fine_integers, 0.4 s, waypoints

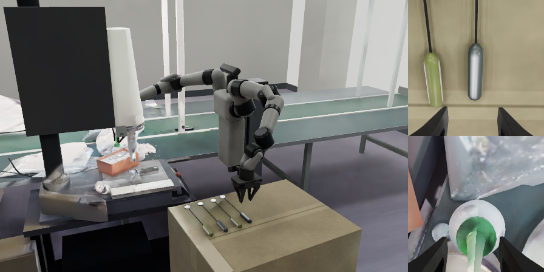R 609 -300 133, 39 16 -91, 33 -94 -2, 38. L 261 627 174, 0 0 -100, -100 -8 0, 37. Base. Camera 840 1690 867, -34 -88 -34, -93 36 0
60911,-30008,13306,-29368,-4918,-6395,3824,26116,62658,17449,-23051,21326,-74,3734,0,0,0

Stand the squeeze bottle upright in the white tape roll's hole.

60911,-30017,12532,-29397,-4905,-6417,0,26102,62667,17441,-23059,21322,-52,3858,-1,0,-2
